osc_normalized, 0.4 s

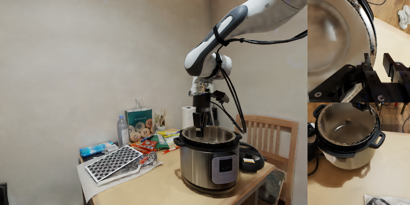R 549 -42 275, -14 28 -95, -35 88 31, 27. Camera 150 453 515, 82 -55 -15, -57 -82 -6

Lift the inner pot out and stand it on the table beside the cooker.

[-0.002, -0.008, 0.005, 0.003, 0.000, 0.006, 0.41]
